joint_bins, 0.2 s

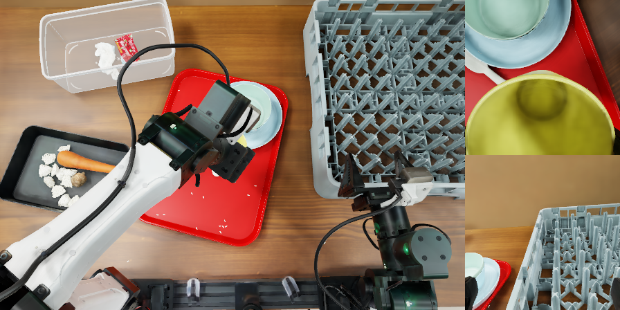R joints -2 0 0 -2 -5 5, 244 -239 193, 100 8 -5, 8 -99 -11, 94. L joints -36 87 69 -50 0 1, 277 36 163, 29 -23 -93, -62 -78 0, 76. Camera 61 27 789, 31 0 -95, -1 -100 0

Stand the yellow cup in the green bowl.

128 128 128 128 128 128 255 133 152 160 115 129 133 178
